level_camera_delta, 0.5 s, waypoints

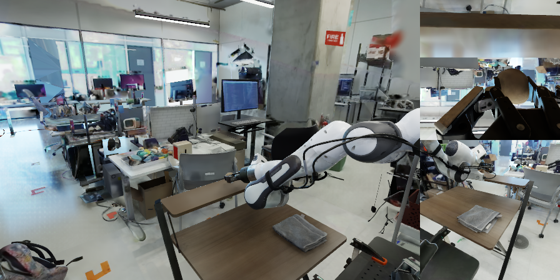R 97 489 1019, -55 43 72, -79 1 -61, 40. Camera 676, 0 28 96, 100 0 0

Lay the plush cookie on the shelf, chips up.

R489500501501501502461
